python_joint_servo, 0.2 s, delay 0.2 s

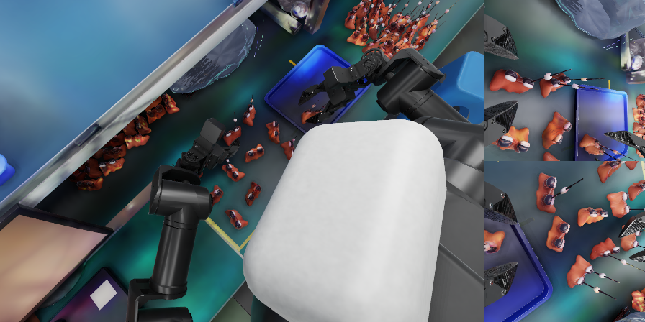R joints 38 -31 -31 -123 11 15 74, 271 -365 75, 33 45 -83, 88 -46 10, 54. L joints -29 19 -55 -103 4 46 -35, 401 -141 68, 17 -73 -66, -99 -14 -9, 59. Camera 158 52 860, 18 -19 -96, -73 -69 0
right.servo_j([0.667, -0.547, -0.543, -2.143, 0.198, 0.267, 1.287])
right.gripper.move(0.054)
left.servo_j([-0.501, 0.339, -0.956, -1.801, 0.063, 0.803, -0.618])
left.gripper.move(0.059)

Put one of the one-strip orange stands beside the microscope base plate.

right.servo_j([0.664, -0.548, -0.539, -2.146, 0.200, 0.272, 1.287])
right.gripper.move(0.060)
left.servo_j([-0.501, 0.326, -0.969, -1.766, 0.053, 0.780, -0.606])
left.gripper.move(0.060)
